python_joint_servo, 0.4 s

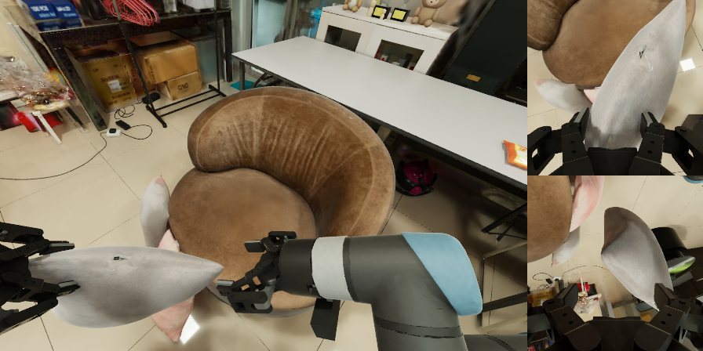R joints -179 -117 96 -89 -40 136, 314 79 816, 20 77 -60, -85 45 29, 85. L joints -176 -119 85 -80 -105 60, 297 345 831, 43 -22 -88, -80 -55 -25, 53. Camera 182 62 1195, 67 -6 -74, 0 -100 8
right.servo_j([-3.126, -2.044, 1.679, -1.548, -0.691, 2.374])
right.gripper.move(0.085)
left.servo_j([-3.063, -2.082, 1.475, -1.396, -1.825, 1.047])
left.gripper.move(0.053)

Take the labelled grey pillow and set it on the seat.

right.servo_j([-3.143, -2.045, 1.651, -1.506, -0.709, 2.365])
left.gripper.move(0.016)
